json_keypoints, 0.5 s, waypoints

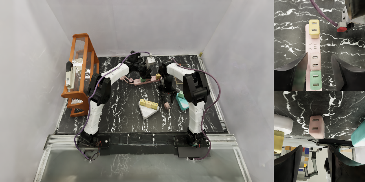R 252 -185 70, -42 -1 -91, 13 -99 -5, 51. L 455 -71 114, 15 -85 -51, -98 -18 2, 45. Camera -121 9 845, 51 2 -86, 0 -100 -3
{"right": {"points": [302.6, -183.0, 178.9, 247.5, -149.6, 71.7, 257.0, -219.9, 68.4]}, "left": {"points": [437.3, 30.4, 175.2, 423.3, -76.9, 114.2, 487.1, -65.0, 113.1]}}

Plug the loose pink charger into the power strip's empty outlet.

{"right": {"points": [306.4, -182.6, 175.8, 251.8, -154.6, 66.6, 263.0, -225.7, 66.4]}, "left": {"points": [439.9, 34.3, 174.3, 427.9, -72.8, 112.2, 491.9, -59.5, 111.3]}}
